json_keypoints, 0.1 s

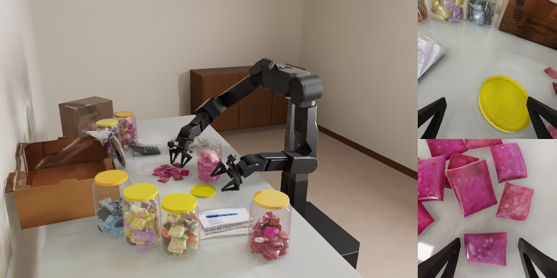R 527 -123 13, 41 22 -88, 46 -89 0, 72. L 440 246 68, 93 4 -38, 15 -95 27, 99. Camera 981 1630 809, -32 -88 -34, -94 34 0
{"right": {"points": [477.6, -148.8, 119.5, 505.9, -81.9, 13.5, 548.6, -163.4, 13.4]}, "left": {"points": [329.4, 240.9, 112.9, 449.5, 189.1, 83.7, 431.5, 302.7, 51.9]}}

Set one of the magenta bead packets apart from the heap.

{"right": {"points": [476.7, -147.5, 116.2, 507.2, -87.3, 9.9, 543.1, -154.6, 9.5]}}
